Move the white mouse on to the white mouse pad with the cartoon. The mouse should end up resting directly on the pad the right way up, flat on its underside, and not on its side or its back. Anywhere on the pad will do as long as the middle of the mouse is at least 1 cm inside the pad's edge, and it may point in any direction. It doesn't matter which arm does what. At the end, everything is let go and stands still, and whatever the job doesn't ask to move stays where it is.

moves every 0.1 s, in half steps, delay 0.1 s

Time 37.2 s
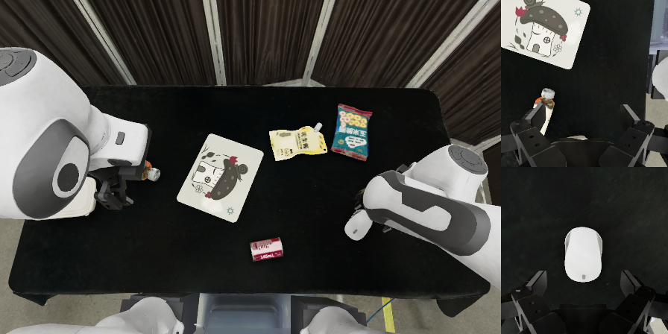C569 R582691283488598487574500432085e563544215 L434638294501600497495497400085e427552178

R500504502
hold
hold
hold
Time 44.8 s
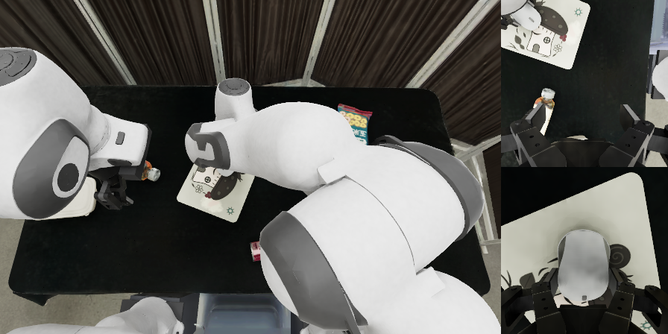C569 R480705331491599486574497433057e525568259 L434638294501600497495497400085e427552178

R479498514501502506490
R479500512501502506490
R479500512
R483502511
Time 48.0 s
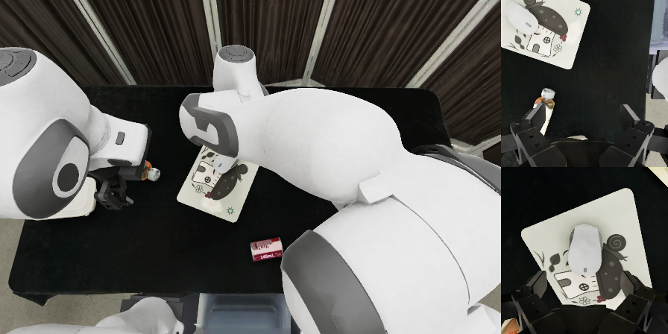C569 R480686336487598487574501433085e530561253 L434638294501600497495497400085e427552178

R502496498
R500496498
R498496498
hold
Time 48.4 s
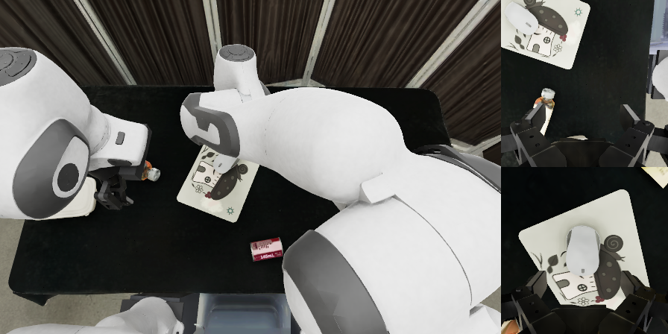C569 R480685336488598487573500432085e530561252 L434638294501600497495497400085e427552178

hold
hold
hold
hold
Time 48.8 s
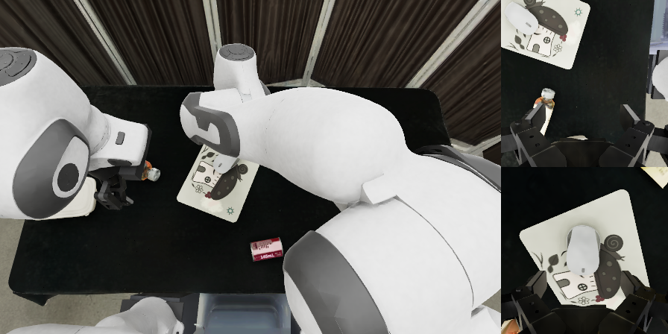C569 R480685336488598487573500432085e530561252 L434638294501600497495497400085e427552178

hold
hold
hold
hold
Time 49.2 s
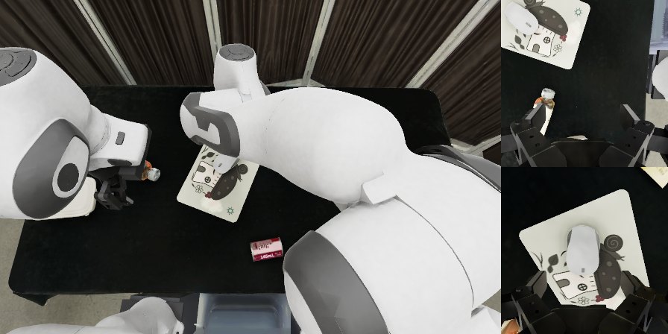C569 R480685336488598487573500432085e530561252 L434638294501600497495497400085e427552178

hold
hold
hold
hold
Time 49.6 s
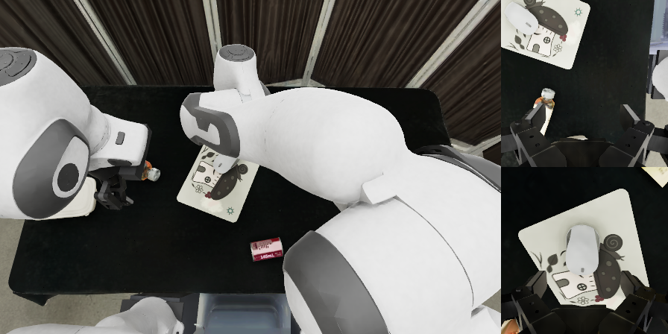C569 R480685336488598487573500432085e530561252 L434638294501600497495497400085e427552178

hold
hold
hold
hold
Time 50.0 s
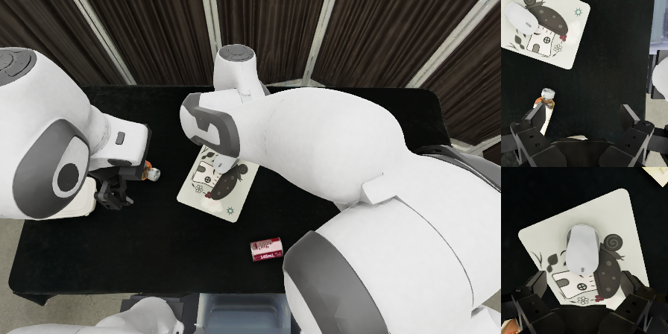C569 R480685336488598487573500432085e530561252 L434638294501600497495497400085e427552178

done
